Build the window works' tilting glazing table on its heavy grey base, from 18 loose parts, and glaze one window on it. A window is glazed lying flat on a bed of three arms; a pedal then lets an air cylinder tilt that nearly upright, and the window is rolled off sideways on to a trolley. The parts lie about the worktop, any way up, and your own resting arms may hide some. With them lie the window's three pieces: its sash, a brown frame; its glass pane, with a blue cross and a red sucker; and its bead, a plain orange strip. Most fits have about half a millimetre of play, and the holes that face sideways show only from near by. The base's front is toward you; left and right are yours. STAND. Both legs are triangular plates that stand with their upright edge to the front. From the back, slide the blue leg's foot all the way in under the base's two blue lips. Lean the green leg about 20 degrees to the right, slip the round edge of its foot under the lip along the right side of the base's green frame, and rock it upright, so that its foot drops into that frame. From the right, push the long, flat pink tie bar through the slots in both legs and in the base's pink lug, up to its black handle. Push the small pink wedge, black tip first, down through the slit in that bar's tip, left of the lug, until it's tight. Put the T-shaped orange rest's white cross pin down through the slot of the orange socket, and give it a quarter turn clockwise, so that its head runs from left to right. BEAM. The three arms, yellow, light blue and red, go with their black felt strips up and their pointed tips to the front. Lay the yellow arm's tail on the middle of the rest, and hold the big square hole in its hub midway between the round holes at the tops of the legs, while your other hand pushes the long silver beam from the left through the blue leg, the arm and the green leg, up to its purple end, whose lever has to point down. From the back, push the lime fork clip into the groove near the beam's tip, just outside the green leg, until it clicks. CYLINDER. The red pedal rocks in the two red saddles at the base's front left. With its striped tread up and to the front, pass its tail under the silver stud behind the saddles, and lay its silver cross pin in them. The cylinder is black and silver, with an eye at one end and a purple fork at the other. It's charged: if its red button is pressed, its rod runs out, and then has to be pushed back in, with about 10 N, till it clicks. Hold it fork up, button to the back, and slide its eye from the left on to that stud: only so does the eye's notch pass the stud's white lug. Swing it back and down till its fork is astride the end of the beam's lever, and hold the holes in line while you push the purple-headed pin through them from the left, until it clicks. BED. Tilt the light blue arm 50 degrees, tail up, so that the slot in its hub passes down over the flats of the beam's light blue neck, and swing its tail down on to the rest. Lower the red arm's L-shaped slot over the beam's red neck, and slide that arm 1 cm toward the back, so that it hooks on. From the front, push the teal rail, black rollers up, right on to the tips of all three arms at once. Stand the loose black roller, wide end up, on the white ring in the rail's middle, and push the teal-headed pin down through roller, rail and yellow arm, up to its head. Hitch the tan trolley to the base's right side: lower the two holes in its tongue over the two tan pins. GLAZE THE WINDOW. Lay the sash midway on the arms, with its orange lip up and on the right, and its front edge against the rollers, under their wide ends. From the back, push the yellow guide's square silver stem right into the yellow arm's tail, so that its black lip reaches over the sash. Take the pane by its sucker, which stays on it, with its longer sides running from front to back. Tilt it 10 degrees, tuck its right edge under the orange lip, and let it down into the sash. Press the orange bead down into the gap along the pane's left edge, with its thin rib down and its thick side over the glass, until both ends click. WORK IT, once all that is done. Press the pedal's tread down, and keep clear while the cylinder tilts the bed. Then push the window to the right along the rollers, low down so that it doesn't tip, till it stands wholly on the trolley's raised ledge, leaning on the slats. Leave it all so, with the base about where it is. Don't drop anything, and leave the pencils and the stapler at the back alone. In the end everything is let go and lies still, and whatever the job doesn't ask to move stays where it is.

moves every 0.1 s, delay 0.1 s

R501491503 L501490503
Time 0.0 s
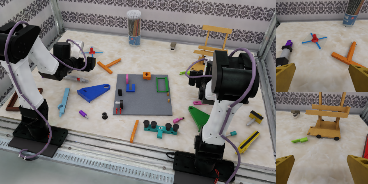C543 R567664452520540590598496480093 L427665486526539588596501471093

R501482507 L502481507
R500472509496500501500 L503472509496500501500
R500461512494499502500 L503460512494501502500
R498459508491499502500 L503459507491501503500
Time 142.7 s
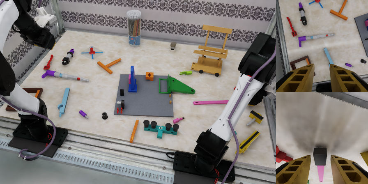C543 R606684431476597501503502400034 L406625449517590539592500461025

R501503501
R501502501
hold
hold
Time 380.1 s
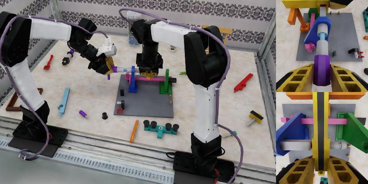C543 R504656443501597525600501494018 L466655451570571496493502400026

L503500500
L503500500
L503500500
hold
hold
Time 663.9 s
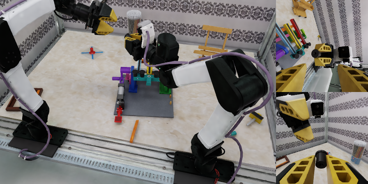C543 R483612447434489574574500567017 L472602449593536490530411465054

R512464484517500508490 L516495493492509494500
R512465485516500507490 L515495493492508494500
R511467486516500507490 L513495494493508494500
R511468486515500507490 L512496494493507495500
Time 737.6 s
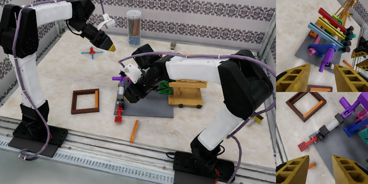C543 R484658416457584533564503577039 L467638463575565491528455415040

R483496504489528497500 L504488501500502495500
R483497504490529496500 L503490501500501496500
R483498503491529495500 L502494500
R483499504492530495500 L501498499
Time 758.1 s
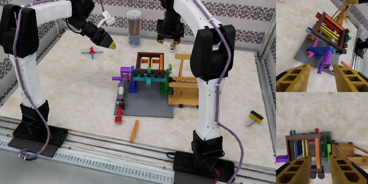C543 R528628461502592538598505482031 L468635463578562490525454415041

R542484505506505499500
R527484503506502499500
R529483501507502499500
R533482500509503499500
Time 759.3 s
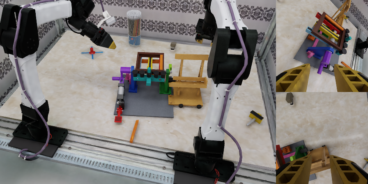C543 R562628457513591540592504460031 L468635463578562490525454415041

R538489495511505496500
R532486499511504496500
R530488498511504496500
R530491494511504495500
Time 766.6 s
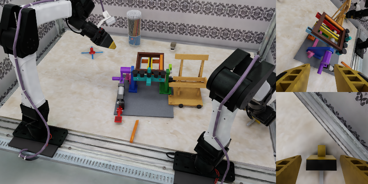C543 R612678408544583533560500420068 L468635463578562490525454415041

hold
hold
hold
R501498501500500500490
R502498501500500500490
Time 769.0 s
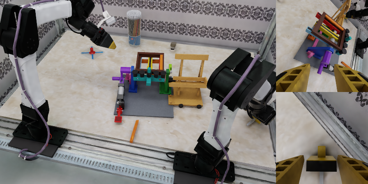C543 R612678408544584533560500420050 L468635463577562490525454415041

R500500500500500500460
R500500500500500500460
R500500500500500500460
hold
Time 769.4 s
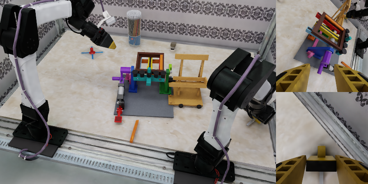C543 R612678408544584533560500420050 L468635463577562490525454415041

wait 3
R500490500
R500480500
R497472500499500501490
R494467499498499502490
R494463512498497502490
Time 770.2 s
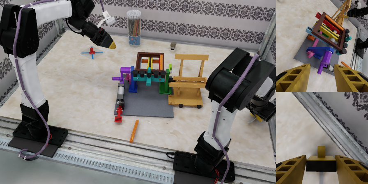C543 R613672409543584532560500420050 L468635463577562490525454415041

R493463524498495503490
R491463540498492502490
R490467546497492503490
R487478541495493503490
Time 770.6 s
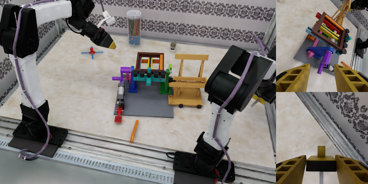C543 R612657423540583538568501426050 L468635463577562490525454415041

R486485533495495503490
R486488528495496502490
R491494516496498502490
R490493519496498501490
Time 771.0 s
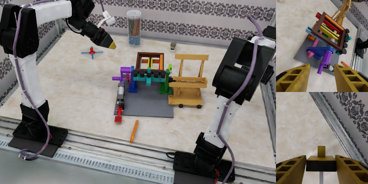C543 R608650436535585540574501432050 L468635463577562490525454415041

R488492521496497501490
R484488532497495500490
R488491522498497500490
R487493520497497500490
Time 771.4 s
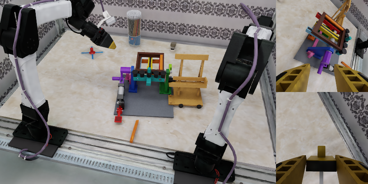C543 R604646444532585541577501436050 L468635463577562490525454415041

R485494521496497500490
R481492530497495500490
R484495521498497500490
R483496518497497500490
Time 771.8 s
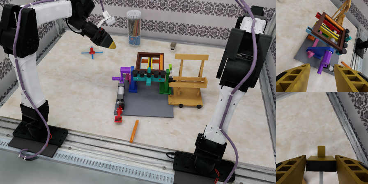C543 R599643453529586543581501441050 L468635463577562490525454415041

R481496519497497500490
R476494528497495499490
R481498520497497499490
R480499517497497499490
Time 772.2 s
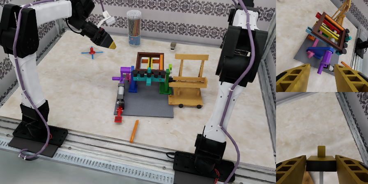C543 R590639463526586545585502448050 L468635463577562490525454415041

R479499517497497499490
R474497524497496499490
R479499518497497499490
R478501516497497499490
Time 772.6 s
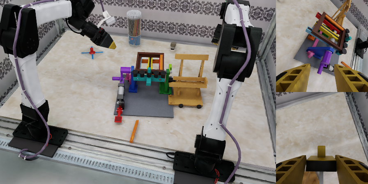C543 R582637471523586546588502453050 L468635463577562490525454415041

R476502514496497499490
R471500520497496499490
R476502515497497499490
R475504512497497499490
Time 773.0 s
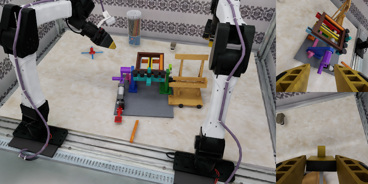C543 R573635477520586547591502459050 L468635463577562490525454415041

R474505512497497498490
R468503517497496498490
R474504513498497498490
R473505510497497499490
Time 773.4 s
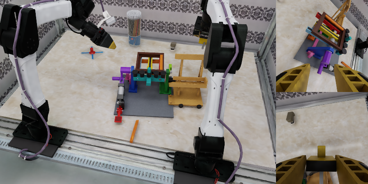C543 R563635483517586548594502465050 L468635463577562490525454415041

R473506508497497498490
R467505513498496498490
R474507509497497498490
R471509508497497498490
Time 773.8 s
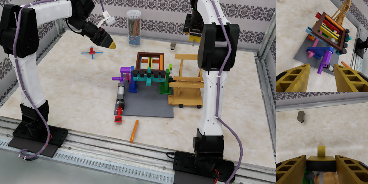C543 R552634487514586549596502471050 L468635463577562490525454415041

R471509507497497498490
R465509509498497498490
R473509506498497498490
R471510504498497498490
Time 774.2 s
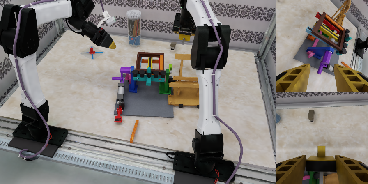C543 R541635490510586550597502476050 L468635463577562490525454415041

R471510504498497497490
R465510507498497497490
R472510505498497498490
R470513502498497498490
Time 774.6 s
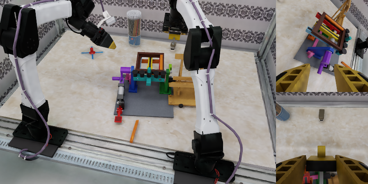C543 R530635492508586551598502482050 L468635463577562490525454415041

R470514500497497498490
R468513502499497498490
R463516502499496497490
R465518499498496497490
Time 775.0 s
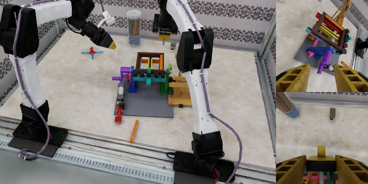C543 R519637492505586551599502488050 L468635463577562490525454415041

R476515501498498497490
R483515501499499497490
R488515500499500497490
R489515500499500497490
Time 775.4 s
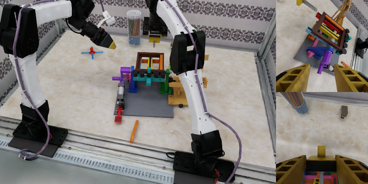C543 R511640492503586550600502492050 L468635463577562490525454415041

R489517501
R491518503
R495518504
R498515505
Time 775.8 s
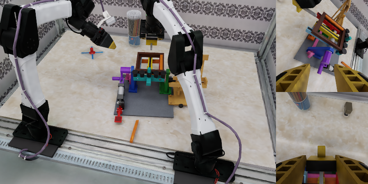C543 R508643490502588548600501493050 L468635463577562490525454415041

R499515505502501498490
R500512504502501498490
R499504504504501499490
R499496505506501500490
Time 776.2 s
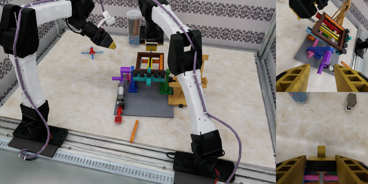C543 R508650490504589545600499493050 L468635463577562490525454415041

R499494504506501500490
R499486504507501500490
R498479505509501501490
R498478505509501501490
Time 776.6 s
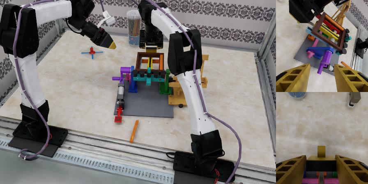C543 R508654490504590544600499493050 L468635463577562490525454415041

R499479504508501500490
R499481504507501500490
R499484504506501500490
R500490502504501500490
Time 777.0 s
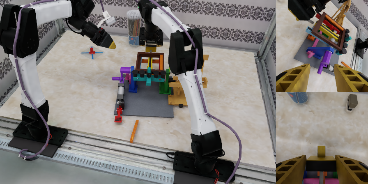C543 R508649491504587548600500493050 L468635463577562490525454415041

R501497501
R501502500
R501503500
R500502500
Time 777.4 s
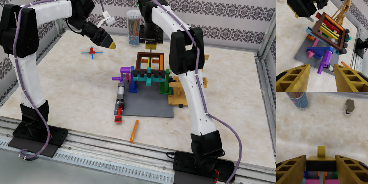C543 R508648491504586550600500492050 L468635463577562490525454415041

R500502500
R500502500
hold
R500502500
R500502500
R500502500
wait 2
R500502499500499500490
R500501499502499499490
hold
R499496499504500500490
R498487500506500500490
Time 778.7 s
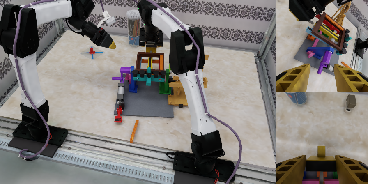C543 R508652490505587548600498492050 L468635463577562490525454415041

R498485499507499500490
R498485500507499500490
R499487501506500500490
R500488503505500500490
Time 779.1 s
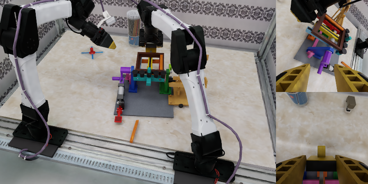C543 R508651489505586551600498492050 L468635463577562490525454415041

R500490502504500500490
R500491501
R500491500
R500491500
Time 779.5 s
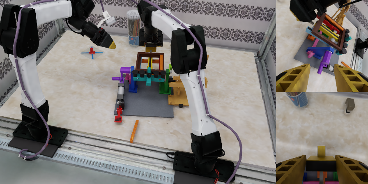C543 R508650490506585553600498492050 L468635463577562490525454415041

R500493500
R500497500
hold
R500503500
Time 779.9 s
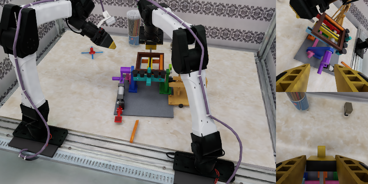C543 R508648490505583555600499492050 L468635463577562490525454415041

R500503500
R500503500
R500503500
R500503500
R500503500
R500502500
R500502500
R499503498
R499503496
R499503494
R499501494
R499495494
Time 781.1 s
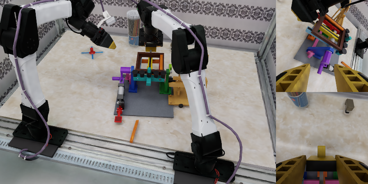C543 R508651489506585553600498492050 L468635463577562490525454415041

R499491493501500501490
R499490490
R499490489
R499490490
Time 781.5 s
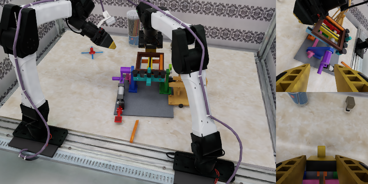C543 R508652486506585552600497493050 L468635463577562490525454415041

R498488492
R498489492
R499490493
R499490494
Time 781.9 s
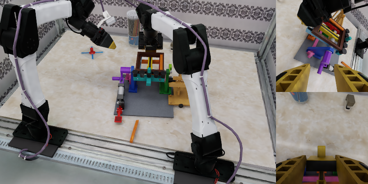C543 R507651485506584553600497493050 L468635463577562490525454415041

R499491494
R499491494
R499491494
R499491494
R499492494
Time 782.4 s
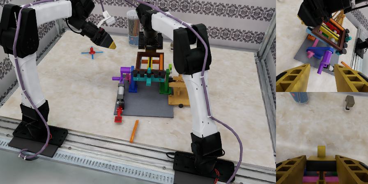C543 R507651485506584554600498493050 L468635463577562490525454415041

R500494495
R500496495
R500498496
R500498497
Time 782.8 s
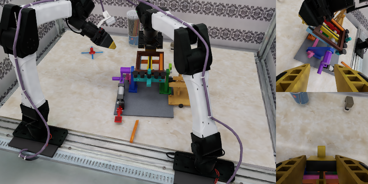C543 R507650484506584554600498492050 L468635463577562490525454415041

R500498498
R500498498
R500498498
R500498499
R500498500
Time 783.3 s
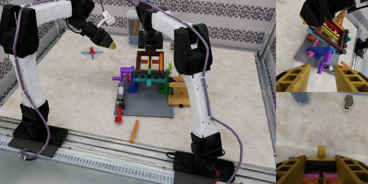C543 R507650484506584553600498492050 L468635463577562490525454415041

R500498501
R500498501
R500498502
R500498502
R501500504
R502501507
R502501510
R502502512
R501502515
R500502518
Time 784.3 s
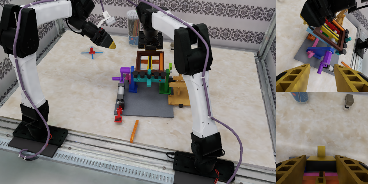C543 R507649483505585552600499492050 L468635463577562490525454415041

R501503522
R501503524
R501502524504500500490
R501500527505500500490
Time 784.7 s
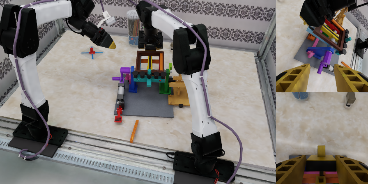C543 R507650483505587549600498493050 L468635463577562490525454415041

R502499530506501500490
R502499530507501501490
R502497531508501501490
R502497532508501501490
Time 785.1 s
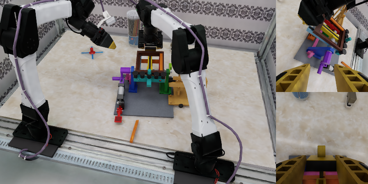C543 R507650484505588548600498493050 L468635463577562490525454415041

R502497531508501500490
R502497530509501500490
R502497527509501500490
R502497527509501500490
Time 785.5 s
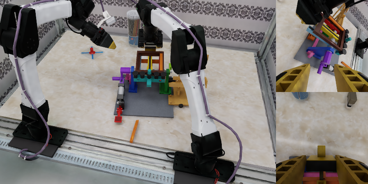C543 R507650485505588547600498493050 L468635463577562490525454415041

R502497527509501500490
R502497527509501500490
R502498525508501500490
R502498521507501500490
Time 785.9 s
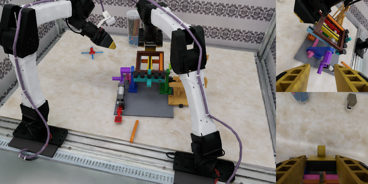C543 R507649488504587550600499494050 L468635463577562490525454415041

R501500515506501500490
R500512504
R499521495495500498490
R500523491493499498490
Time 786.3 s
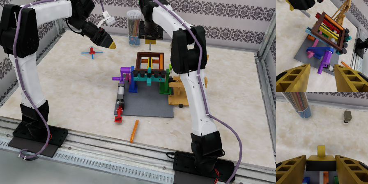C543 R508644495504581559600501492050 L468635463577562490525454415041

R500522491493499498490
R500518492494500499490
R499511495496500500490
R500506496
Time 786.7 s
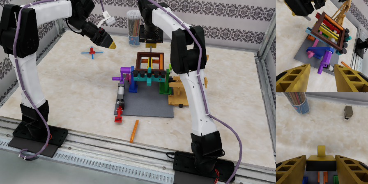C543 R508648493505583556600499492050 L468635463577562490525454415041

R500502496
R500502496
R499500497
R500500497
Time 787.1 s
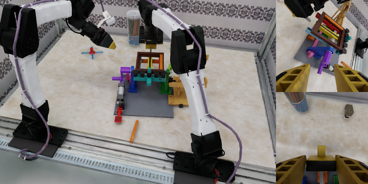C543 R508649493505583555600499492050 L468635463577562490525454415041

R499500497
R499500497
R499499498
R500499499
R500498499
R499497500
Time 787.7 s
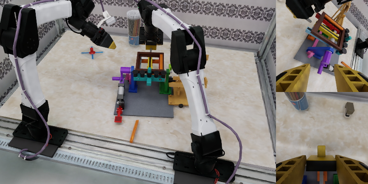C543 R508650492505584554600499492050 L468635463577562490525454415041

R499497500
R499496499
R498496498500500500490
R498496497499499500490
R498495496
R497493497499499500490
R497492498
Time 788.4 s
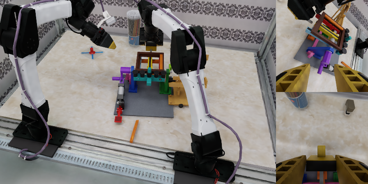C543 R508651491505586552600499492050 L468635463577562490525454415041

R497491499
R496491501
R496491502
R496491502
